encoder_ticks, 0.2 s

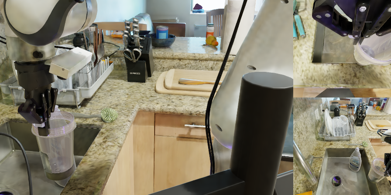R joints 39 -19 14 -144 6 126 -7, 255 344 330, 0 1 -100, 82 -57 -1, 6. Camera -348 383 644, 83 -41 -39, -44 -90 0
2492,1830,2207,405,2112,3487,1967,6

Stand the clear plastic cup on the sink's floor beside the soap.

2479,1931,2211,456,2085,3532,1989,0
